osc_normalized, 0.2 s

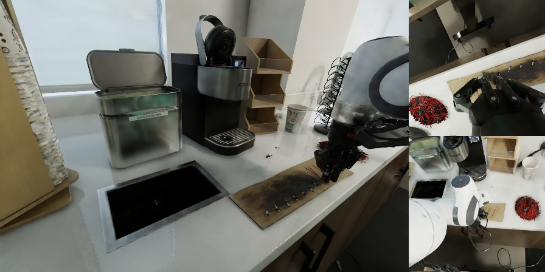R 395 -49 27, -1 0 -100, 38 92 -1, 23. Camera 262 484 331, 74 -53 -42, -56 -83 4

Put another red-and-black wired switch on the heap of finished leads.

[0.003, 0.000, 0.000, 0.000, 0.000, 0.000, 0.47]
